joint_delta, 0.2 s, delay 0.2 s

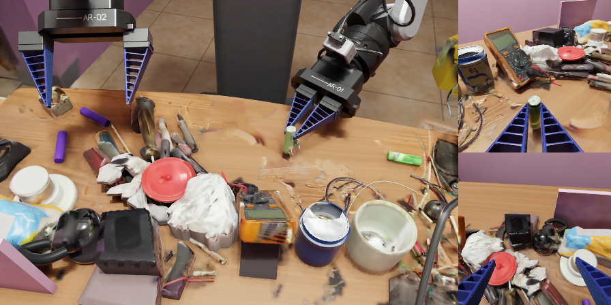R joints 25 -11 6 -136 -13 48 -94, 345 -222 184, 82 11 -56, 14 -99 0, 103. L joints 23 11 -20 -83 -37 -31 61, 264 61 63, 79 -57 -22, -58 -81 1, 16. Camera 674 4 501, -63 -8 -78, -11 99 -1

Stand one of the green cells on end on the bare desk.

L487502495525517491518484
